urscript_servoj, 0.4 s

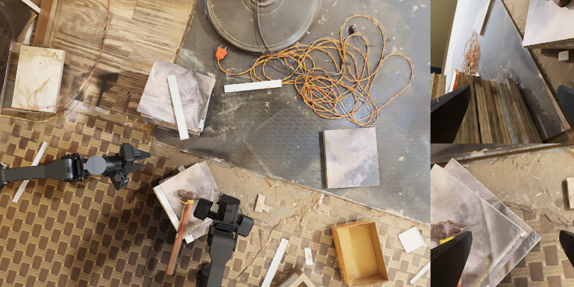R joints 26 72 64 -65 -2 11, 228 -186 164, 24 15 -96, 28 -96 -8, 82. L joints -45 32 22 -16 -1 69, 188 121 172, 64 -63 -44, -54 4 -84, 81. Camera 320 -73 1537, 4 3 -100, 63 -78 0
servoj([0.4590, 1.2622, 1.1127, -1.1373, -0.0301, 0.1913]) # right
rq_move(12) # right
servoj([-0.7841, 0.5567, 0.3804, -0.2748, -0.0104, 1.2066]) # left
rq_move(14) # left

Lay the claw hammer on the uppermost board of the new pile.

servoj([0.2511, 1.1749, 1.0523, -0.9316, -0.0007, 0.0019]) # right
rq_move(3) # right
rq_move(12) # left
